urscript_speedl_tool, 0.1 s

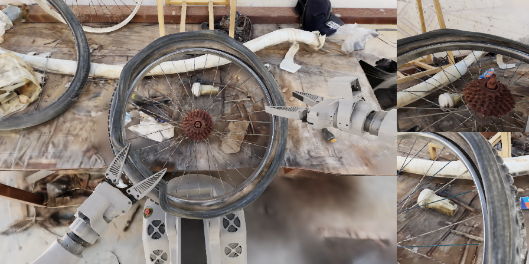R 271 547 357, -51 60 61, 83 15 54, 119. L -158 567 168, 52 18 84, 83 13 -54, 119. Base. Camera 760, 0 91 41, 100 0 0

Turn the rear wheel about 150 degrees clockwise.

speedl(in_tool([0.027, 0.132, 0.074, 0.26, -0.19, -0.03]), a=5) # right
rq_move(2) # right
speedl(in_tool([0.031, 0.052, 0.094, -0.45, 0.06, 0.40]), a=5) # left
rq_move(2) # left
set_base([0.000, 0.000, 0.00])
